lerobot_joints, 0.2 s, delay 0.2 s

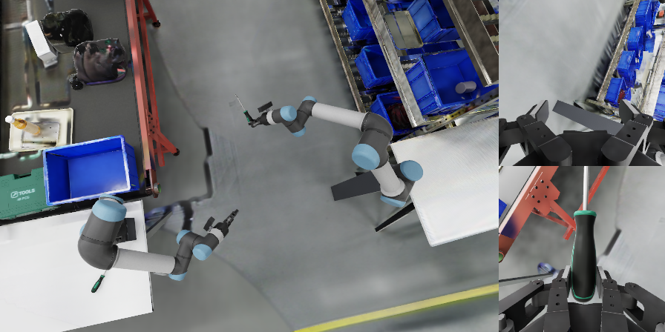R joints -133 -43 72 -158 -77 28, 460 -76 273, 26 60 -76, 47 -76 -44, 29. L joints 61 -60 104 -157 -44 -149, -47 129 273, 49 -59 -64, 41 -49 77, 85. Camera -89 52 1650, 21 -4 -98, -19 -98 0
{"right_j1.pos": -132.6, "right_j2.pos": -43.3, "right_j3.pos": 72.1, "right_j4.pos": -158.0, "right_j5.pos": -77.4, "right_j6.pos": 27.8, "right_grip.pos": 34, "left_j1.pos": 60.8, "left_j2.pos": -59.8, "left_j3.pos": 104.0, "left_j4.pos": -157.1, "left_j5.pos": -44.0, "left_j6.pos": -149.4, "left_grip.pos": 100}

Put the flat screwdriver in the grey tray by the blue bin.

{"right_j1.pos": -148.0, "right_j2.pos": -46.4, "right_j3.pos": 73.0, "right_j4.pos": -151.7, "right_j5.pos": -87.9, "right_j6.pos": 12.1, "right_grip.pos": 0, "left_j1.pos": 60.8, "left_j2.pos": -59.8, "left_j3.pos": 104.0, "left_j4.pos": -157.1, "left_j5.pos": -44.0, "left_j6.pos": -149.4, "left_grip.pos": 100}
